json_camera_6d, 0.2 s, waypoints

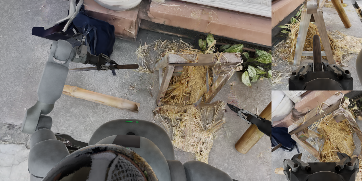R 425 71 700, -35 -44 83, 82 27 50, 96. L -107 -136 921, 79 16 60, 0 97 -25, 25. Camera 1239, 0 -25 -97
{"right": {"position": [0.425, 0.071, 0.700], "rotation": [0.444, -0.857, -0.262, 0.823, 0.274, 0.498], "gripper": 0.096}, "left": {"position": [-0.107, -0.136, 0.921], "rotation": [0.619, -0.195, -0.760, -0.003, 0.968, -0.252], "gripper": 0.025}}

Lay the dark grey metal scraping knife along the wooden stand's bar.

{"right": {"position": [0.425, 0.072, 0.700], "rotation": [0.443, -0.857, -0.263, 0.823, 0.272, 0.499], "gripper": 0.097}, "left": {"position": [-0.108, -0.165, 0.826], "rotation": [0.626, -0.223, -0.747, -0.019, 0.953, -0.301], "gripper": 0.000}}
